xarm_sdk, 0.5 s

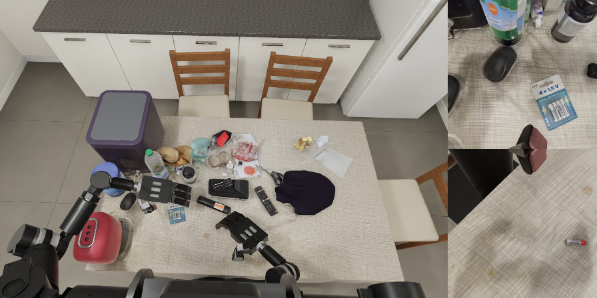R 232 -64 107, -27 88 -39, 72 -9 -69, 113, tips -36 86 166, 53 205 223, 50 232 198, 51 252 166. L 425 301 132, -70 -25 -67, -66 59 47, 115, tips -32 -93 163, 50 -213 208, 42 -241 185, 42 -259 153. Camera 79 -17 1371, 47 1 -88, 3 -100 0
right.set_servo_cartesian([232.3, -64.2, 106.9, -119.5, -37.5, 36.0])
right.set_gripper_position(818)
right.move_thumb(-36.1, 85.6, 165.5)
right.move_index(53.5, 204.9, 222.8)
right.move_middle(49.7, 232.1, 198.1)
right.move_ring(50.6, 251.5, 166.4)
left.set_servo_cartesian([425.0, 301.0, 132.1, 145.1, -35.3, -110.2])
left.set_gripper_position(800)
left.move_thumb(-31.6, -92.6, 163.4)
left.move_index(49.5, -212.9, 207.9)
left.move_middle(42.0, -241.0, 184.6)
left.move_ring(41.8, -259.3, 152.5)

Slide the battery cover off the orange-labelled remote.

right.set_servo_cartesian([228.1, -65.5, 91.5, -119.4, -37.5, 35.8])
right.move_thumb(-35.4, 85.7, 165.8)
right.move_index(53.8, 205.0, 222.9)
right.move_middle(49.2, 232.0, 198.1)
right.move_ring(50.8, 251.6, 166.5)
left.set_servo_cartesian([424.8, 300.9, 131.9, 145.1, -35.3, -110.3])
left.set_gripper_position(797)
left.move_thumb(-31.3, -92.7, 163.4)
left.move_index(49.5, -212.8, 207.8)
left.move_ring(41.0, -259.0, 152.4)
